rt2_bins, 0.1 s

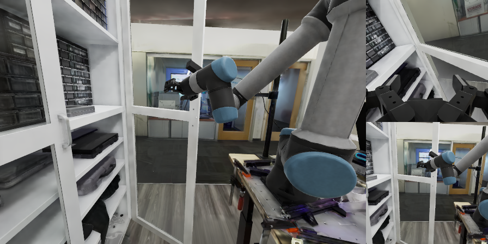R 455 -187 359, 61 -73 -29, -78 -50 -38, 85. Camera 389 460 371, 3 -98 -21, -100 -4 4

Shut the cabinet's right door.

0 109 118 129 120 140 123 1
